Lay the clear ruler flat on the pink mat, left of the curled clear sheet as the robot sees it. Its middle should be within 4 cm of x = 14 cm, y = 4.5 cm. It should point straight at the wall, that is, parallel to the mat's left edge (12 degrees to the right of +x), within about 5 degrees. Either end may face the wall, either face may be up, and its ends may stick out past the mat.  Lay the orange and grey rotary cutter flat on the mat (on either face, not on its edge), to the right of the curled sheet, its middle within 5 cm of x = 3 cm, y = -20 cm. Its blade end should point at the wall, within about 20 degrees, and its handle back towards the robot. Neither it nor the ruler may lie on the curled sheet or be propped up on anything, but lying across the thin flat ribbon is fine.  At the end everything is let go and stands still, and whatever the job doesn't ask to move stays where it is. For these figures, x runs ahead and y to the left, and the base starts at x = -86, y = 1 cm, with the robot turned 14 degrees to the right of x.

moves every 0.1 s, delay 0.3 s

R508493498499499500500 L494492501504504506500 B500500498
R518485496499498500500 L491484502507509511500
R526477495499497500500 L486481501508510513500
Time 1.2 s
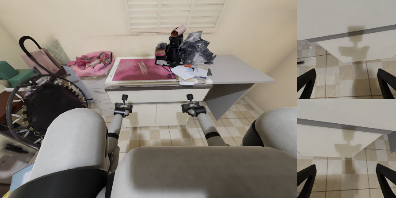C546 R586659379514568572597478502090e576604264 L447660380489567573598521496089e456604264

R532475494498498499500 L488484500507510512500
R522484495 L494490499505508509500
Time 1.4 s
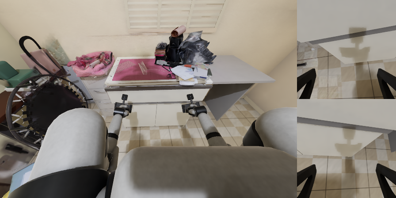C546 R587658379513569571597478504090e577603263 L445658380487564576596526494089e454604263

R520484495499498500493 L496491499505508508494
R522480494498497501493 L496488500506509509494
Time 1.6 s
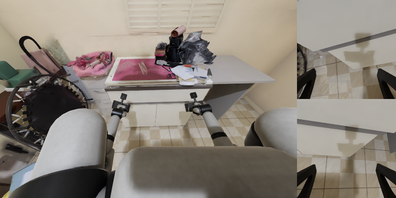C546 R592654378511569571597478506090e581602262 L441654381486559580593535490089e450603261

R526479495498498500500 L495489500505507509500
R526479495498498499500 L494489500505507509500
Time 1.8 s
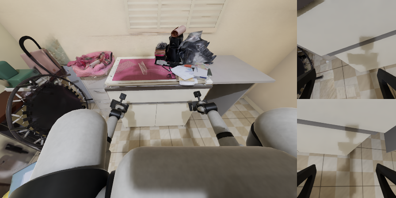C546 R597651377511570570597478507088e585601261 L439652381486555583590542487088e447602259

R524477495498497501500 L495487500507509510500
R523477497499497500500 L494489499506508509500
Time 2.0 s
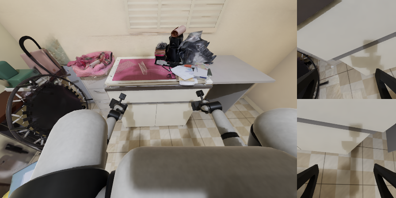C546 R601647375509572569597478509082e588600259 L437649382487550586586549485083e445601258

R527477496499498499494 L493490499505507509495
R524477495499497500494 L491487500506508510495
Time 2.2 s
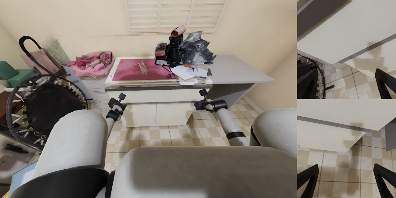C546 R605644374507573568597479512082e592598259 L436646382488546588582555483083e443600257

R522479496499498500500 L492488500505507509500
R525478495499498499500 L491490499505507509500e493497495
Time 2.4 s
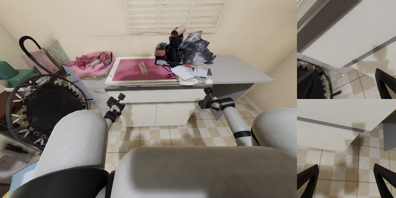C546 R610640373507574567597479513082e595596258 L434644383490542590578559481083e441599257

R523477494498496501500 L489488500506508511500e493496496
R523478495499497500500 L490490499505506509500
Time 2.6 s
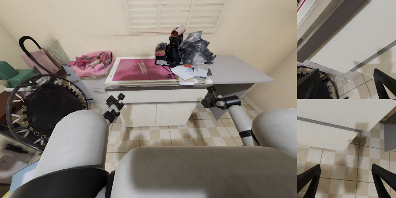C546 R615636372505574567597479515076e599593257 L433640383493536593572567480078e438598256

R526478495499498499494 L491491499504507509495
R523478495498497500494 L491486501506508510495
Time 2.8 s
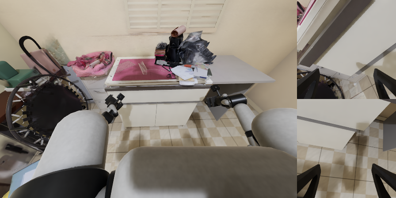C546 R619632371503575566596481518076e602590257 L432637384495531595566572479078e437597256

R522480496 L488488500506506509500
R526478495498498499500 L488485501506506509500
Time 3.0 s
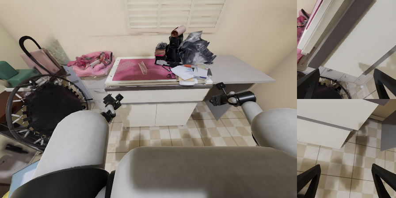C546 R624628370503576565596480519076e605588256 L430636384497529596562576479078e436596255

R525478494497497501500 L490484502507508511500
R526479495 L489486502506506510500e497497503
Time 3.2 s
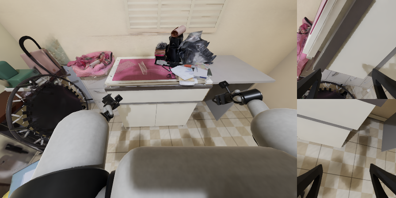C546 R628624369501577564596480522070e608584256 L428634384501525597554582479073e433595255

R525476497500498499493 L489485502506506509495e499498504
R523477495499496501493 L492485501506508509495
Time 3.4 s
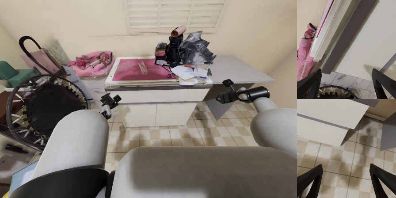C546 R632621367499578562595482524070e611581255 L426631384504521598547586480073e432593256

R525479495498498500500 L493490500505507508500
R525478495498498499500 L490485502506506509500
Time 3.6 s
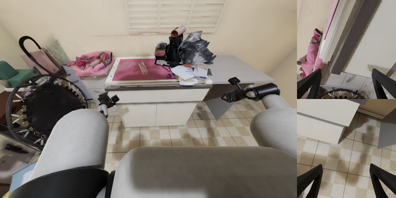C546 R637616367499579562595482525069e613577255 L423628384507516598539590482072e431592257

R524476496499496500500 L489481503507508511500e500495512
R524478496 L490484502506507509500e502498510
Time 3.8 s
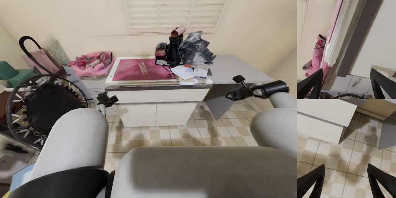C546 R642612365497580561595483527063e615574255 L422626384511514598533593483068e430591258

R525475496499498499492 L491486502506506508494
R521478496498497500492 L498489502506508508494
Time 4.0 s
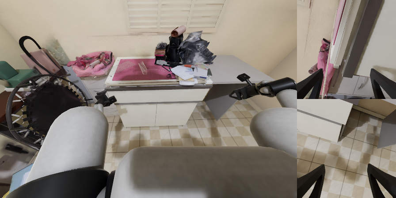C546 R646609364495581559594484530063e617570255 L420623385515510598526596486068e430589260

R523478496 L495488502506506508500
R512485499 L498490503504504504500e507501510
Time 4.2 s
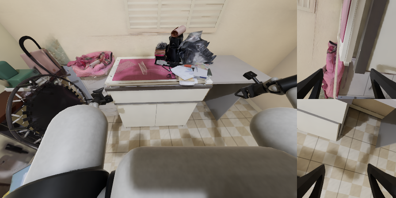C546 R651605363495581558594483531062e619566255 L416619385518507598518598490067e429588263

R510490498500498500500 L500493502503504503500e509503509
R510490498 L500496501502503503500
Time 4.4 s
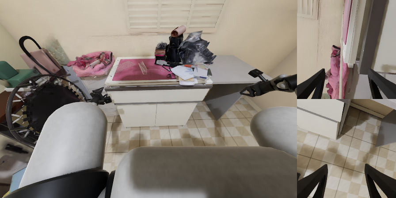C546 R655601362494582557593484533055e620563256 L414618385522504597511599493062e429586266

R513489497499499500500 L500495500502504503500
R509489499 L500492501503504503500
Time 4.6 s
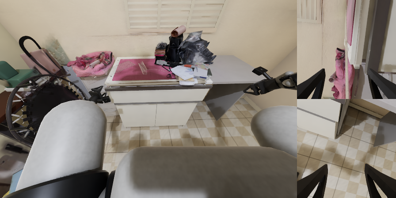C546 R657598362494582557593484533055e621561256 L413615386525503597507600495062e430585268

R507492499 L499495502502503503500e506498511
R506495499499499500500 L501497501502502502500e511504510
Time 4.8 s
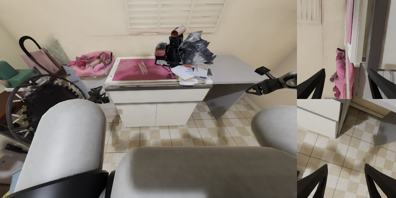C546 R660597361493582557593485534055e621559257 L413615386526502596505600496062e431585270

R506495499 L502497501502502500500
R506492499 L505498501502503501500
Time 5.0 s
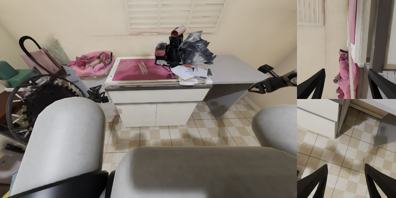C546 R661595361493582557592484535055e621558257 L412614386528502596502600498062e431584272

R507492499500498499500 L502496502502502501500
R505498499 L501499501
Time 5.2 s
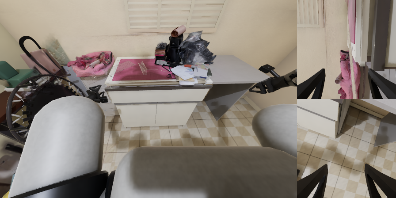C546 R662595361492583556592485535055e621557257 L411613386529502596500600498062e433584274

R503499500 Le504503503
hold
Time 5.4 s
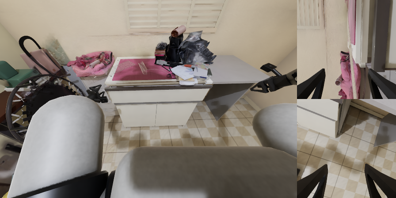C546 R663593361491583556592485536055e622555258 L412613386530502595499600499062e434585275

L504499501
L504500500
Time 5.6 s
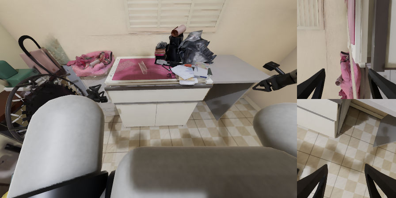C546 R664591360491583556592485536055e622554258 L411612386531502595499600499062e434584275

L502500499
L502502499
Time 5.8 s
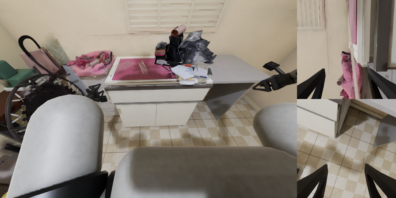C546 R664591361491583556592485536055e622554258 L411611386531501595498600500062e435584276

hold
R501502499
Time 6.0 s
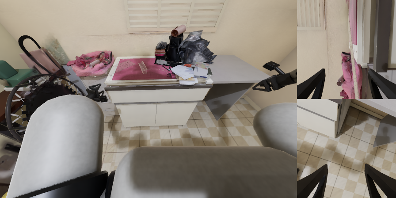C546 R664591361491583556592485537055e622554258 L412611386531501595498600500062e435584276

R501502499
hold
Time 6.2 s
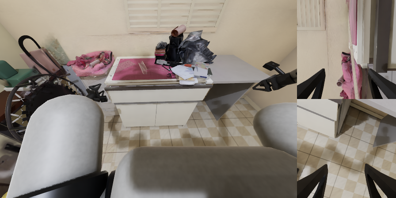C546 R664591361491583556592485537055e622554258 L412611386531501595499600500062e435584276

hold
B505500504
B510500508
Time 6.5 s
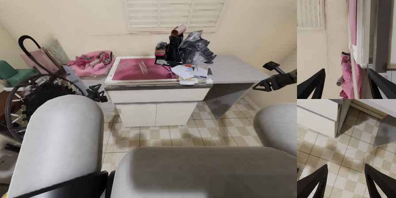C546 R664591361491583556592485537055e622554258 L412611386531501595499600500062e435585276

B515500511
B518500510
B519499512
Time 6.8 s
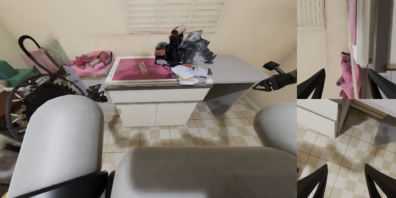C546 R664591361491583556592485537055e622554258 L412611386531501595499600500062e435585276

B520499512
B520499512
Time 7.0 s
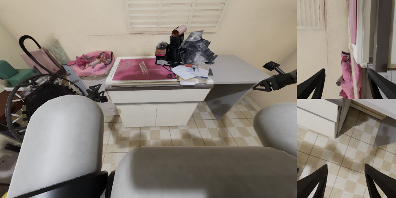C546 R664591362491583556592485537055e622554259 L411611386531501595499600500062e435585276

B520499512
B520499512
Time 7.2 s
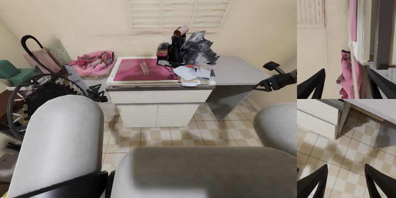C546 R666589367492583556592485536055e623552265 L414609395532501595499600500062e436583284

B519499512
B519499512
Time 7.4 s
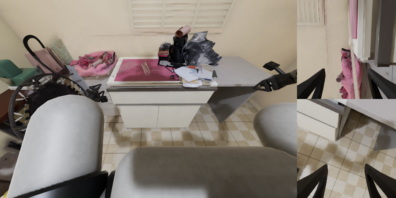C546 R666588359491583556592485537055e625552256 L414609384531501595499600500062e438582273

B519499512
B519499512
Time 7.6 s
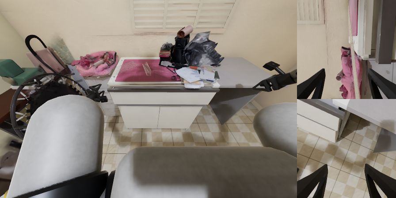C546 R662590361492583556592485536055e619554259 L411611389532501595499600500062e433585279

B520500512
B520500512
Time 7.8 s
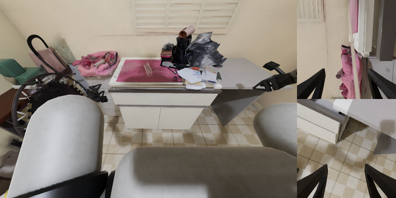C546 R664594362492583556592485537055e621558259 L412615388532501595499600500062e434589278

B520500512
B520500512
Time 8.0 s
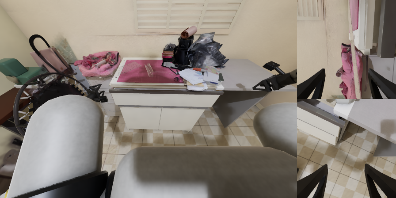C546 R663590366491583556591485538055e621553263 L410610390531501595499600500062e434584280

B520500512
B519500512
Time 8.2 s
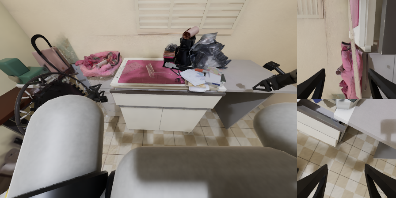C546 R668589363491583556591485538055e626552260 L415609386531501595499600500062e439583276

B519500512
B519500512
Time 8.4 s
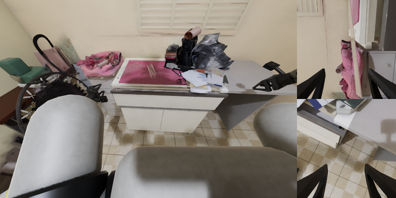C546 R668589363491583556591485538055e626552260 L415609386531501595499600500062e439583276

B520500512
B520500512
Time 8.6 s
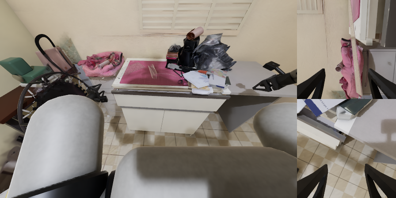C546 R664590365491583555591485538055e623553262 L411610387530501595499600500062e436584277

B520500512
B520500512
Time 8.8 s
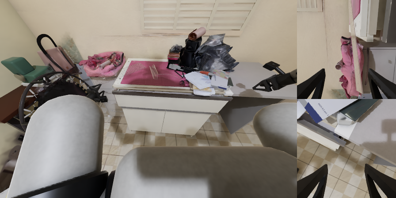C548 R667593361491583556591485538055e625557258 L414614384531501595499600500062e438588274

B520500512
B519501511
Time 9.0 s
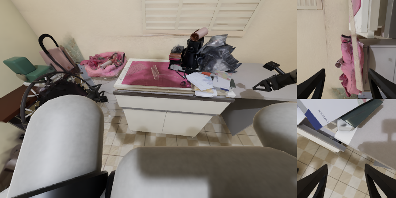C546 R660591362491583556592485537055e618554260 L407612387531501595499600500062e431585277

B519501512
B519501512
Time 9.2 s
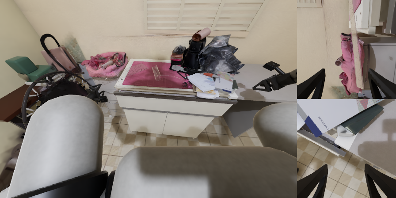C546 R665590363491583556591485538055e624553260 L413611387531501595499600500062e437584277

B520500512
B520500512
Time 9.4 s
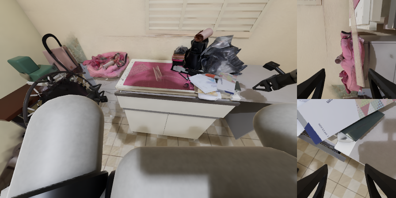C546 R662589362491583556591485537055e620553260 L410610387531501595499600500062e433584277

B520500512
B520500512
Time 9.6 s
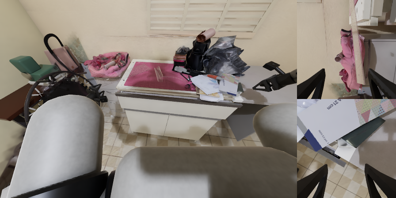C546 R666592362491583556592485537055e624555260 L413612387531501595499600500062e437586277

B520500512
B520500512
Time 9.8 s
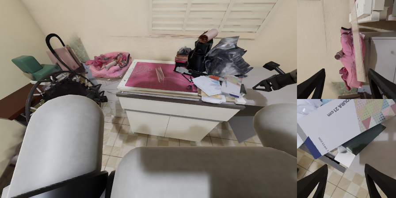C546 R667586362492583556592485537055e625550260 L415607388531501595499600500062e438581278

B520500512
B519500512
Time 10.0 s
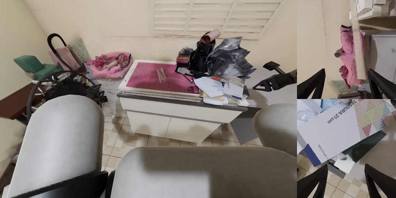C546 R665587365491583556591485538055e624551262 L412608388530501595499600500062e437581278

B519500512
B519500512
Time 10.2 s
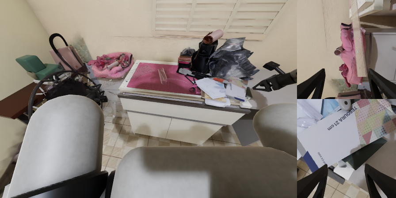C546 R670589367491583556591485537055e628552265 L417610392531501595499600500062e441583282

B520500512
B520500512
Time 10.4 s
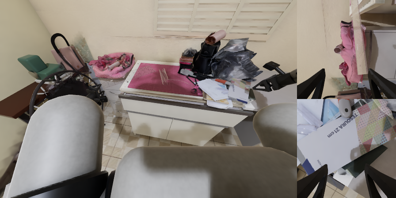C546 R663595360492583556592485536055e620559258 L412616388532501595499600500062e433589278

B520500511
B520500512
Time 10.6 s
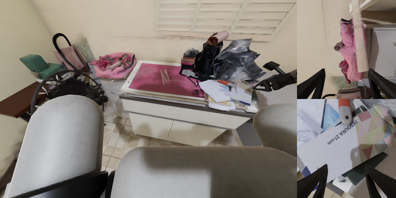C546 R663595360492583556592485536055e620559258 L412616388532501595499600500062e433589278

B520500512
B520500512
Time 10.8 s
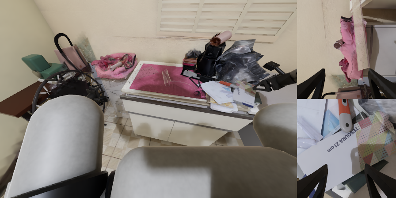C546 R663590365491583555591485538055e623553262 L411610388530501595499600500062e435584277

B520500512
B519500512
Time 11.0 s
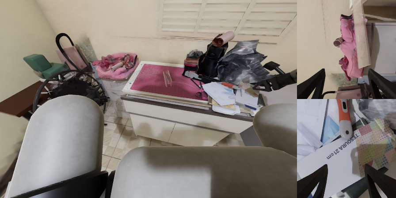C546 R669591360492583556592485536055e626554258 L417612387532501595499600500062e439585277

B514500508
B509500504
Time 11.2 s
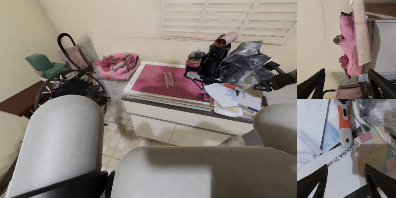C545 R662587362491583556591485538055e620550259 L410607386531501595499600500062e433581276

B505501502
hold
